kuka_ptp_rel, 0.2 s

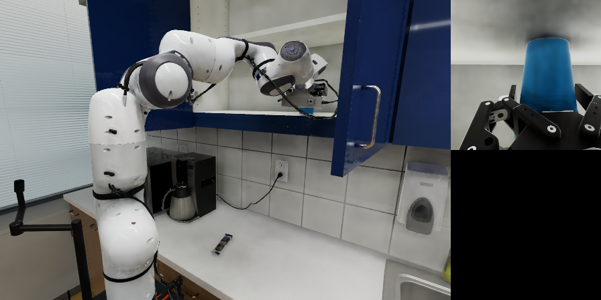R joints -21 1 4 -96 54 153 -63, 733 -173 711, 92 13 -38, -14 99 0, 87. Camera -249 -474 696, 79 58 -21, 60 -80 0

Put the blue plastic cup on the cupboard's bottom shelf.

PTP_REL {A1 0.15, A2 0.02, A3 0.06, A4 -0.13, A5 -0.06, A6 0.80, A7 -0.10}
GRIP(87.0)
